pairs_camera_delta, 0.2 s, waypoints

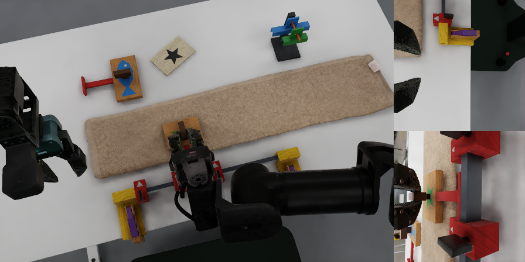R -32 4 852, -18 -47 86, -97 24 -7, 14. L -265 90 726, 6 55 83, -97 24 -9, 41. Camera 856, 0 -34 -94

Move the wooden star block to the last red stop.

R: position x=+2 y=-7 z=-12 rotation rx=+0.4 ry=+0.0 rz=-0.1 grip=-14 | L: position x=+0 y=+0 z=+0 rotation rx=-0.1 ry=-0.1 rz=+0.1 grip=+1
